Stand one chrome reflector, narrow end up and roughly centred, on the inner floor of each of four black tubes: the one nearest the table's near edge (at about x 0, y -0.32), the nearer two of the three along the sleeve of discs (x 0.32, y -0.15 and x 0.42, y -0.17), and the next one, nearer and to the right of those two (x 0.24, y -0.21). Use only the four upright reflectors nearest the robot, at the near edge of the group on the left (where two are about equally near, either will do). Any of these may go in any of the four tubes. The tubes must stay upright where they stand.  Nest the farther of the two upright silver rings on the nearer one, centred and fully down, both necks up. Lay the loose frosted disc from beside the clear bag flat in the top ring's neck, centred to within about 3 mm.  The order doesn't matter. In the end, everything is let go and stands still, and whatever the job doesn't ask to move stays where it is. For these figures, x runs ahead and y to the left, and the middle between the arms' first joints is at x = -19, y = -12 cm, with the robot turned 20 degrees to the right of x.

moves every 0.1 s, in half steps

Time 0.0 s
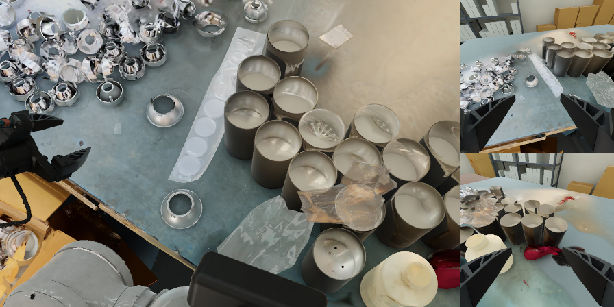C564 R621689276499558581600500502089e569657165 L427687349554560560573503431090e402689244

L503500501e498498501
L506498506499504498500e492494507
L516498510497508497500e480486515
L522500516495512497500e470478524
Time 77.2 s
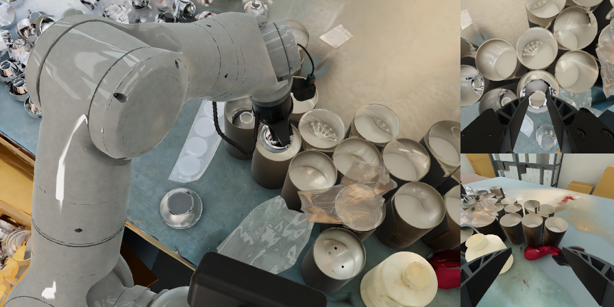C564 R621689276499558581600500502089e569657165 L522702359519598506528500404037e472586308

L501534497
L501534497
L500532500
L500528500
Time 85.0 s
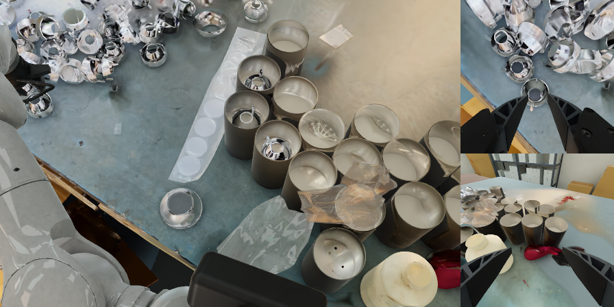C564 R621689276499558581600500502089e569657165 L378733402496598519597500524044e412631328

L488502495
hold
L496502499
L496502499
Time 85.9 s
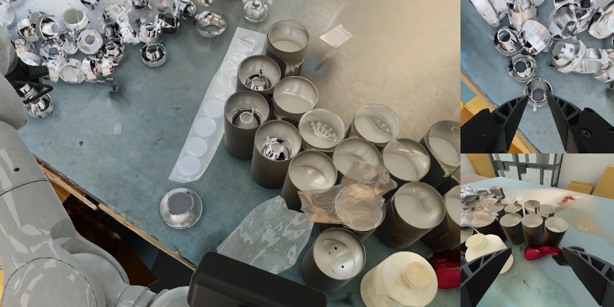C564 R621689276499558581600500502089e569657165 L377734402495598518597501525044e412632328

L500514500
L501512502
L501510502
L501510502
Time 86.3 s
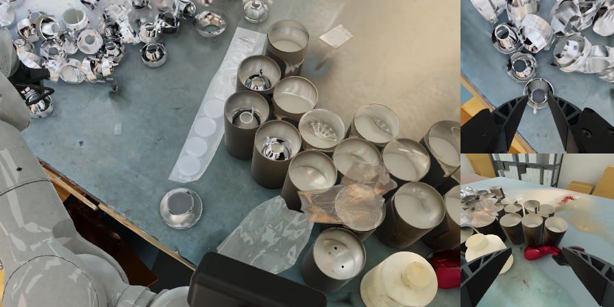C564 R621689276499558581600500502089e569657165 L376737402495598518597501525044e412634328

L503510501
L503508501
L503506501
L501506502
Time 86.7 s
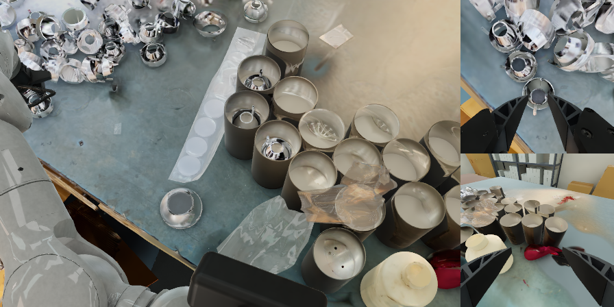C564 R621689276499558581600500502089e569657165 L377738401495598518597501525044e412635328

L501506502
L501506502
L503504503
L503504503
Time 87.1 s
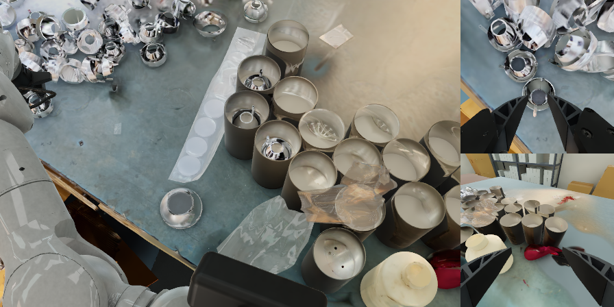C564 R621689276499558581600500502089e569657165 L377739401495598518597501525044e413635329

L501504504
L501506502
L503506501
L503504501
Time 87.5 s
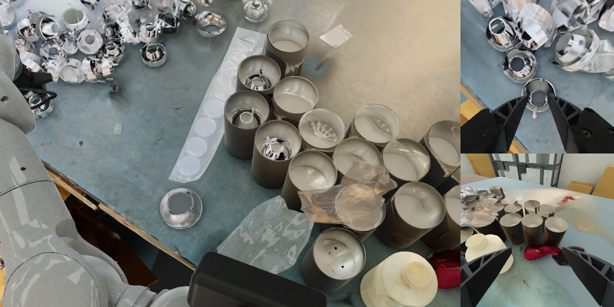C564 R621689276499558581600500502089e569657165 L377740401495598518597501525044e413636329

L501504502
L501506502e509506508
L503504501
L500502500
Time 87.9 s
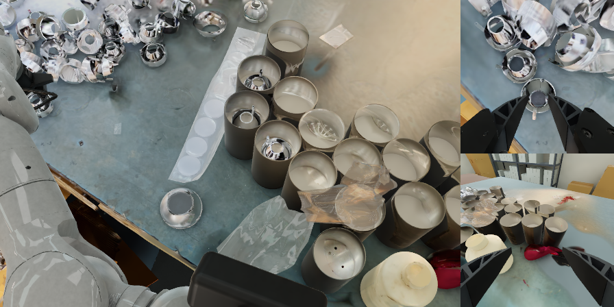C564 R621689276499558581600500502089e569657165 L377741402495598518597500525044e414637329

hold
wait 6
L498500501500500500495
L498500501500500500495
L500500500499500498490
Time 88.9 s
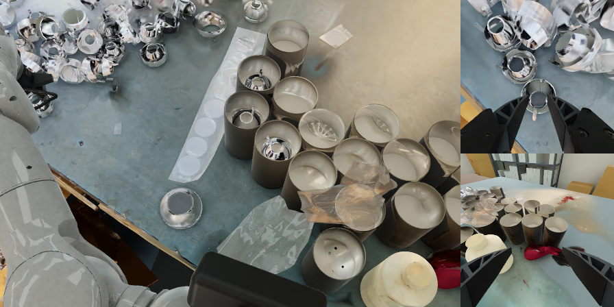C564 R621689276499558581600500502089e569657165 L377741402495598518597500525038e414637330

L502500499499500498490
L500500500500500500490
L500500500500500500495
L500500500500500500495
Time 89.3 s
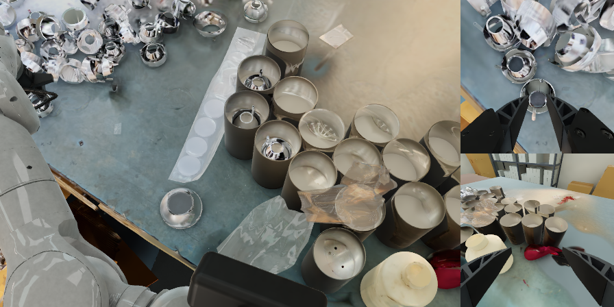C564 R621689276499558581600500502089e569657165 L377741402495598518597500525037e414637330

L502488499500500500495
L501476497500500500505
L502468499
L501466497
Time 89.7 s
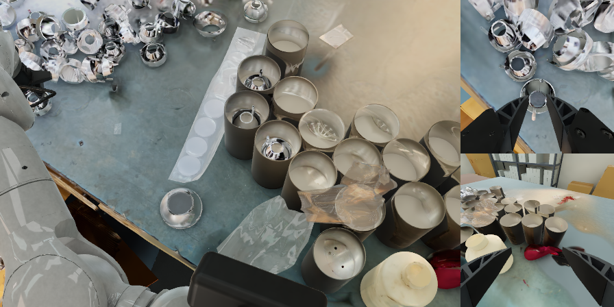C564 R621689276499558581600500502089e569657165 L377737401495598518597501524037e413633329

L503466497
L502478499
L501490502
hold
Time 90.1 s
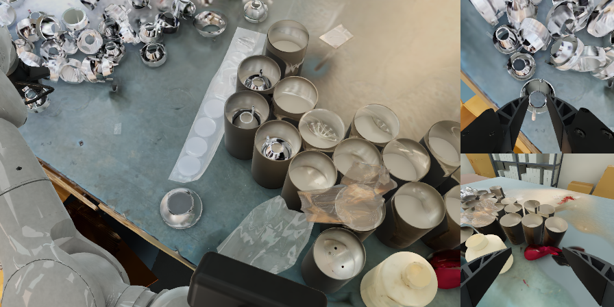C564 R621689276499558581600500502089e569657165 L378734401495598518597500524037e413629328

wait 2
L532494502498506494500e501490497
L621476510496524482500e507466496
L725442514496548468500e516434491
L788396506497566465500e521412481
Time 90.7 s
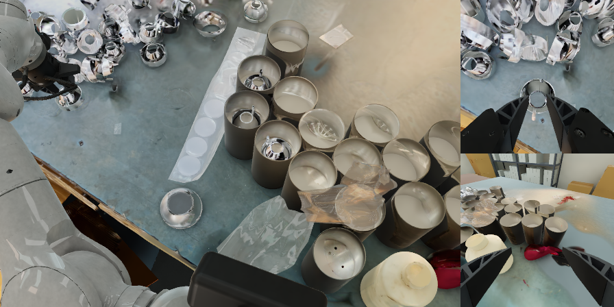C564 R621689276499558581600500502089e569657165 L407727400512598512599487501037e415622326

L782364487502574472500e518406471
L731362472507568481500e514418466
L641402474506546492500e508446472
L559454487503518497500e502476487
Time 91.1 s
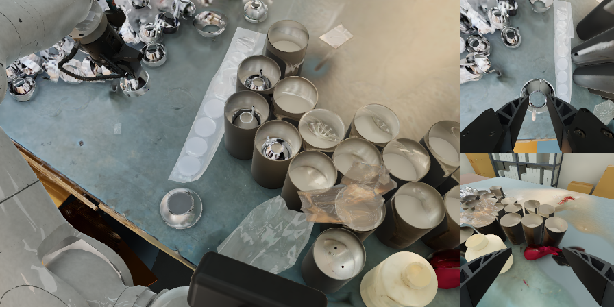C564 R621689276499558581600500502089e569657165 L445706396527596506590477463037e417608321

L514488498
hold
hold
hold
L515494501502506499500e504498501
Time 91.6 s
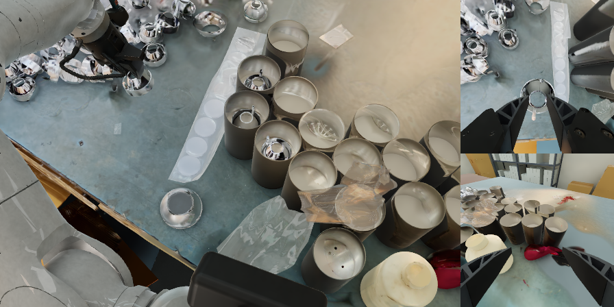C564 R621689276499558581600500502089e569657165 L446705395527596506590477462037e418607321

L556480505508520499500e516490503
L617462504514540498500e534482508
L674444492520562496500e552474511
L719438468522578495500e567470512
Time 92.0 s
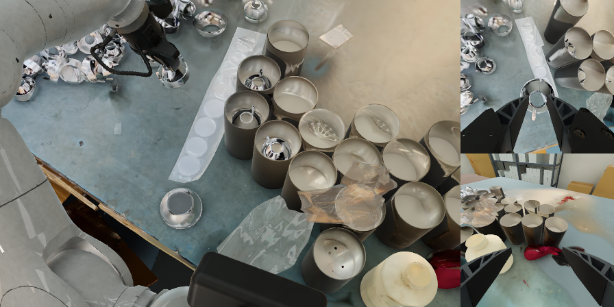C564 R621689276499558581600500502089e569657165 L472696395531595508571482432037e425604322

L749438426522594497500e581468512
L759444379523606499500e590468507
L750456329519614500500e595470503
L722470288516620503500e600474497
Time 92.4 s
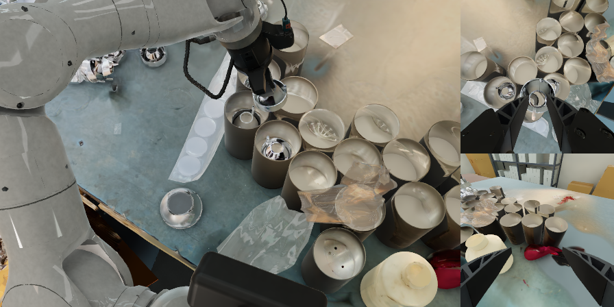C564 R621689276499558581600500502089e569657165 L523685368534594497503496400037e442597323

L680484264514622506500e601480493
L632496256511618509500e595486488
L585506267510610511500e590492486
L547512294510598511500e579494483
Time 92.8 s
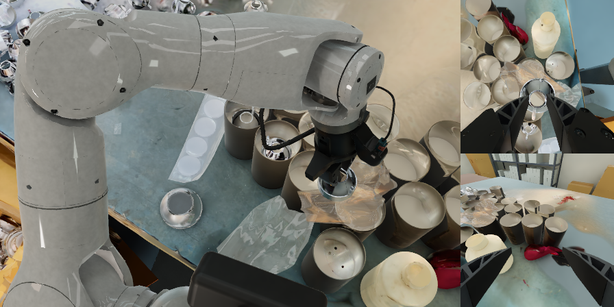C564 R621689276499558581600500502089e569657165 L547684322519597484429502430037e460594321

L520512332507582510500e564498484
L505510379507562508500e548500487
L500508429504536505500e529502493
L500504466501514502500e512502498
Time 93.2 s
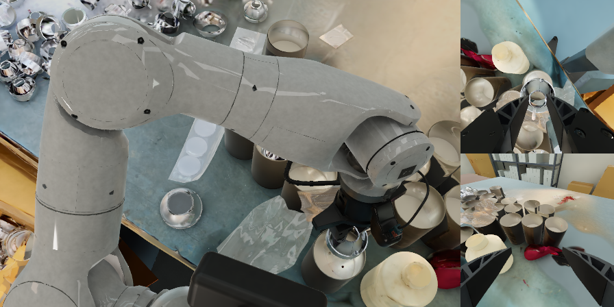C564 R621689276499558581600500502089e569657165 L548685301508598483408500460036e469594318

L499502490
hold
hold
hold
L499512498
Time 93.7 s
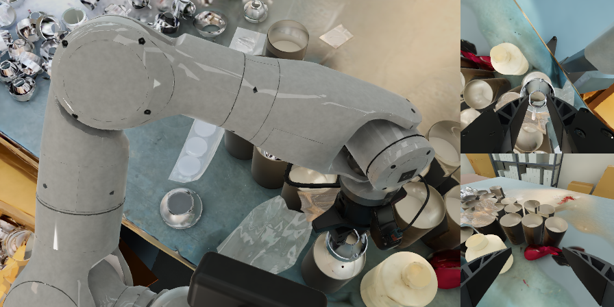C564 R621689276499558581600500502089e569657165 L548686301508598483408500461036e469594318

L502524499
L500532500
L499534498
L497532497
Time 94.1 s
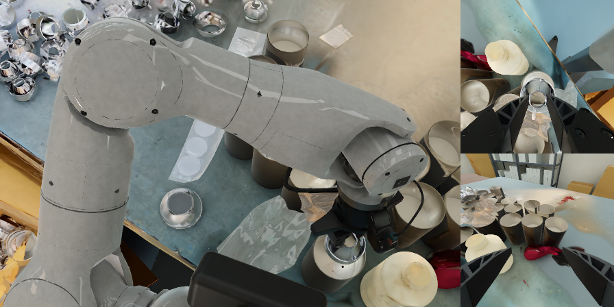C564 R621689276499558581600500502089e569657165 L549691301508598483408501461036e471596320

L497532497
L499532498
L499530498
L499530498
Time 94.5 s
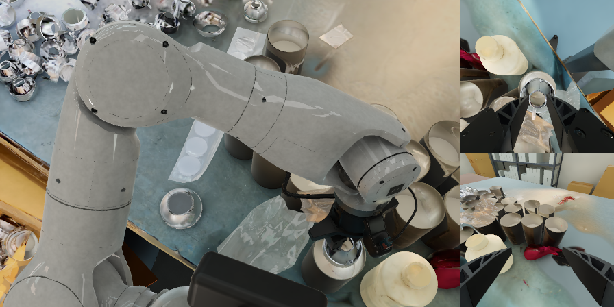C564 R621689276499558581600500502089e569657165 L549697301508598483408501461036e472599321

L499530498
L497532499
L497532499
L499532496
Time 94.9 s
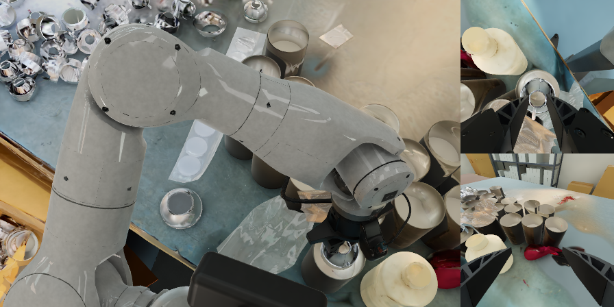C564 R621689276499558581600500502089e569657165 L549703301508598483408501461036e474601323

L499532496
L497532499
L497530499
L499528496
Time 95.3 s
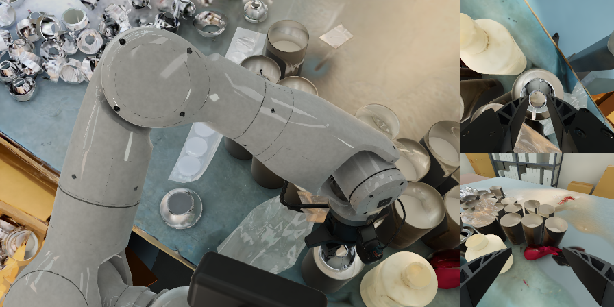C564 R621689276499558581600500502089e569657165 L549709301508598483408501461036e476604324

L499526496
L499522498
L499520498
L501518497
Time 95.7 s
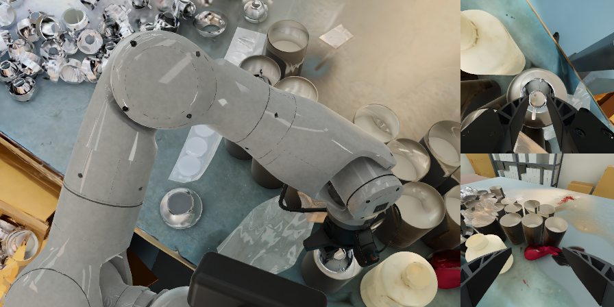C564 R621689276499558581600500502089e569657165 L549713300508598483408500461036e478606325

L501516497
L500514500
L500514500
L502512499
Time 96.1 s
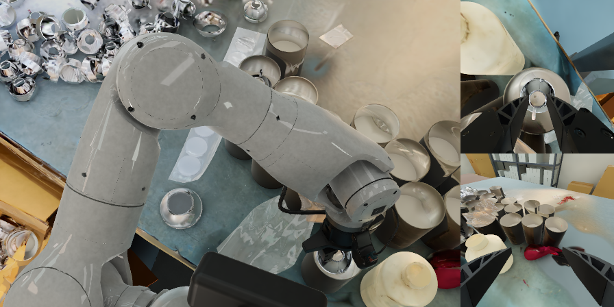C564 R621689276499558581600500502089e569657165 L549715300507598483408500461036e478608325

L502512499
L500510500
L499510498
L501508497
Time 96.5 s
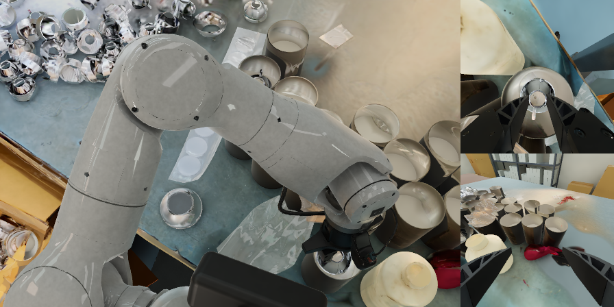C564 R621689276499558581600500502089e569657165 L549717300508598483408500461036e479609325

L499508498
L500508500
L500506500
L502506499
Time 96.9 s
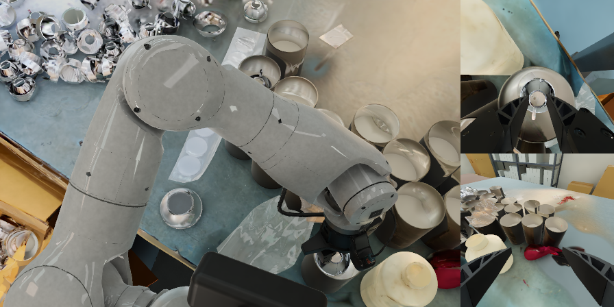C564 R621689276499558581600500502089e569657165 L549718300507598483408500461036e480609326

L502506499
L502506499
L500506500
L500506500
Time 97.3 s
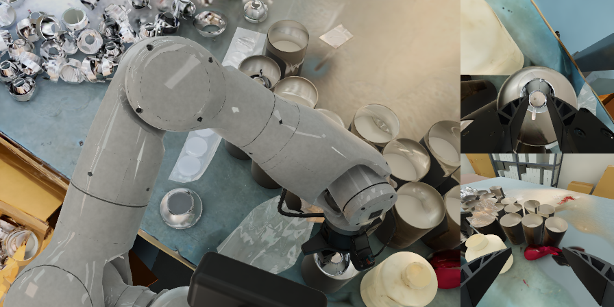C564 R621689276499558581600500502089e569657165 L549719300507598483408500461036e480610326

L500506500
L501508497
L501508497
L500506500
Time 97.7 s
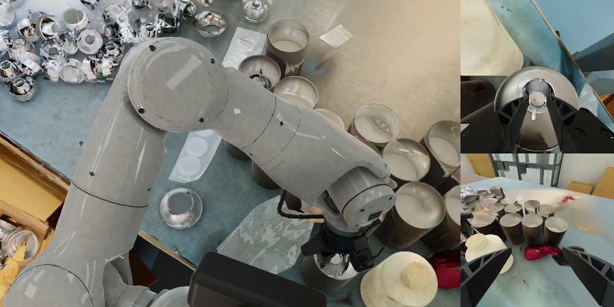C564 R621689276499558581600500502089e569657165 L549720300507598483408500461036e480610326

hold
hold
hold
hold
L502500499500500500514
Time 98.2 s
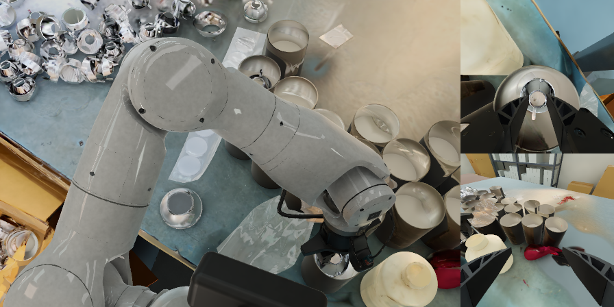C564 R621689276499558581600500502089e569657165 L549721300507598483408500461038e480611326

L502500499500500500508
hold
hold
hold
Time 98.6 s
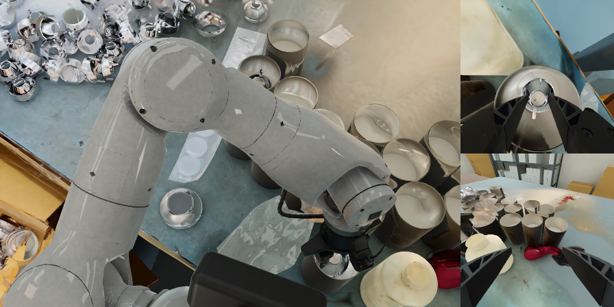C564 R621689276499558581600500502089e569657165 L549721300507598483408500461045e480610326

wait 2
L500488500
L500476500
L501468502
L499468503
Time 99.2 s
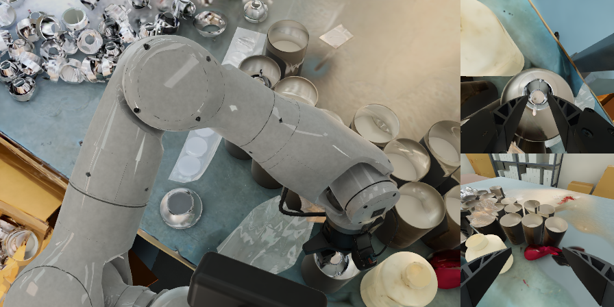C564 R621689276499558581600500502089e569657165 L549716300507598482408500461045e479608325

L499472503
L499472503
L499470503
L501468502
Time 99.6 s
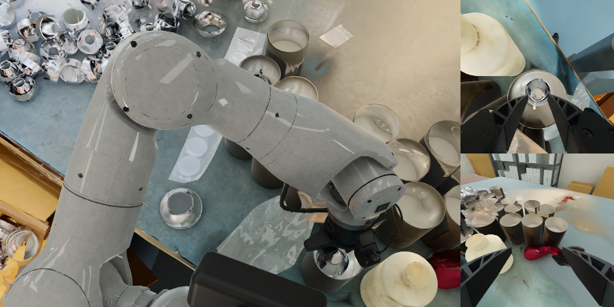C564 R621689276499558581600500502089e569657165 L549711300507598482408500461045e477606324

L501468502
L501472504
L499484504
L499494504
